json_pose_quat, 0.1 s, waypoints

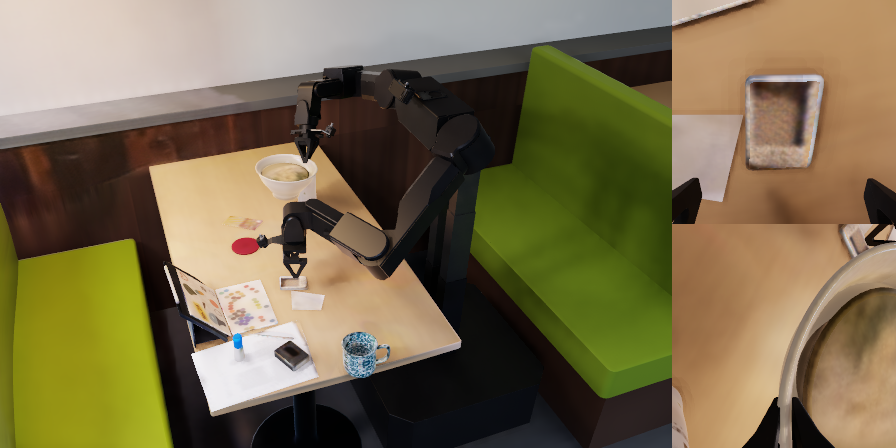R 287 -283 219, 25 54 -81, 74 43 51, 6. L 435 56 74, 0 0 -100, -27 -96 0, 90. Camera 834 1478 1225, -29 -77 -56, -94 35 0
{"right": {"position": [0.287, -0.283, 0.219], "rotation": [0.012, -0.435, -0.845, -0.310], "gripper": 0.006}, "left": {"position": [0.435, 0.056, 0.074], "rotation": [0.001, 0.991, -0.137, 0.002], "gripper": 0.090}}

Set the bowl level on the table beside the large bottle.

{"right": {"position": [0.239, -0.267, 0.185], "rotation": [0.046, -0.390, -0.873, -0.289], "gripper": 0.000}, "left": {"position": [0.435, 0.056, 0.073], "rotation": [0.000, 0.991, -0.135, 0.003], "gripper": 0.092}}
